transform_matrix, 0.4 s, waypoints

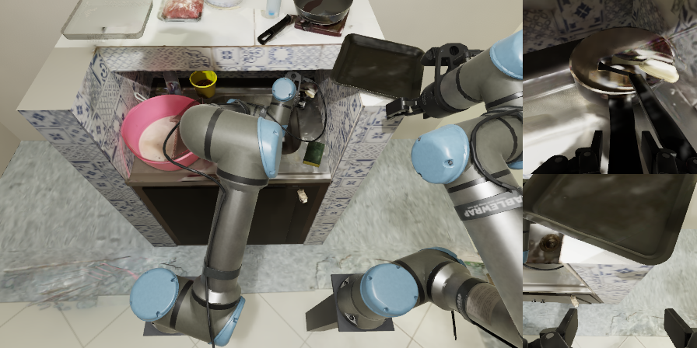R 367 -334 579, 48 2 -88, 3 -100 0, 88. L 777 -121 225, 60 -23 -76, -37 -93 -1, 43. Camera -116 42 1085, 53 -2 -85, -2 -100 2
right matrix: 0.876 0.032 0.481 0.367 0.026 -0.999 0.018 -0.334 0.481 -0.004 -0.877 0.579; gripper: 0.088
left matrix: 0.707 -0.371 0.602 0.777 -0.288 -0.929 -0.233 -0.121 0.645 -0.008 -0.764 0.225; gripper: 0.043

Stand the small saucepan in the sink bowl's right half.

left matrix: 0.709 -0.370 0.601 0.793 -0.289 -0.929 -0.232 -0.127 0.644 -0.009 -0.765 0.219; gripper: 0.042
